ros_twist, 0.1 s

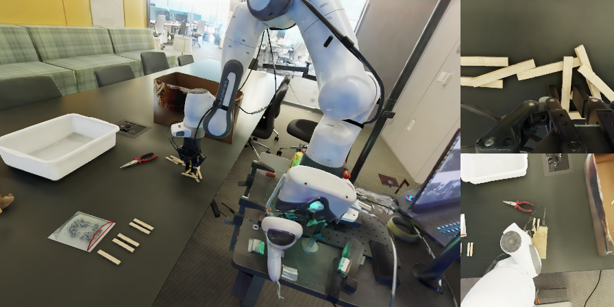R 475 -51 19, 0 0 -100, -100 7 0, 22. Camera 89 662 599, 25 -82 -51, -91 -38 16

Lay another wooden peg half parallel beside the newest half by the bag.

twist: {linear: {x: 0.000, y: 0.000, z: 0.000}, angular: {x: 0.00, y: 0.00, z: 0.00}}
gripper: {position: 0.000}
